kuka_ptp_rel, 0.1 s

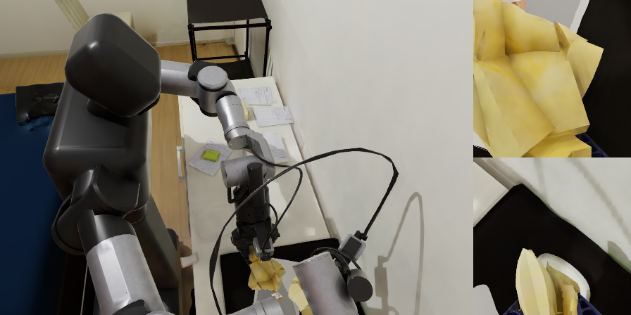R joints -52 -82 32 -81 -103 69 -122, 490 -355 110, 42 37 -83, 67 -74 1, 34. L joints -100 8 -77 -68 91 52 95, 316 -274 39, 1 -55 -84, -100 -3 1, 37. Camera 222 -541 879, 9 60 -80, 99 -15 0

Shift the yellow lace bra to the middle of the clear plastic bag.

R: GRIP(0.0)
L: PTP_REL {A1 0.00, A2 -0.28, A3 -0.14, A4 0.48, A5 0.16, A6 -0.15, A7 0.19}
L: GRIP(0.0)
